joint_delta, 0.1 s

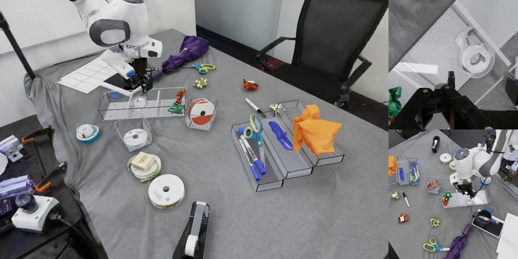R joints -14 26 15 -126 11 149 -20, 547 50 87, -3 21 -98, -16 96 21, 62. Camera 259 -752 602, 41 62 -67, 80 -59 -6

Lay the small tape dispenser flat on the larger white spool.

R504522499504496519500500
